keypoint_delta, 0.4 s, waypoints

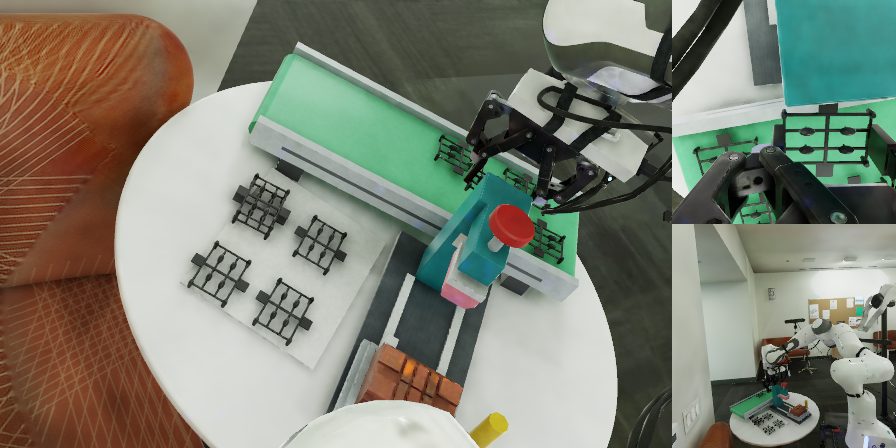R 452 594 680, -3 100 -7, -91 0 42, 62. Camera 702, 30 69 66, 92 -40 0

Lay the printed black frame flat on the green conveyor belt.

R502517525472502537542501493
